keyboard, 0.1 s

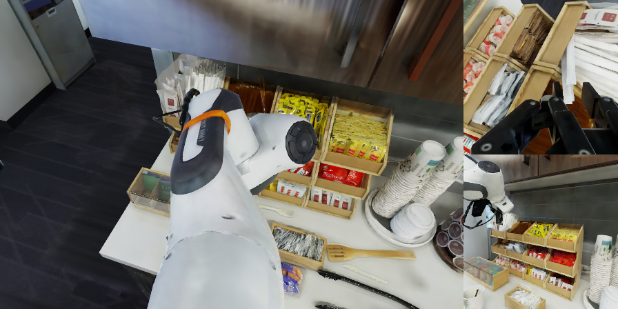R -16 552 546, -38 62 69, -28 -79 55, 28. Camera 947, 1 77 64, 100 -1 0

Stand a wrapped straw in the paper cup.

> r1 w3 e1
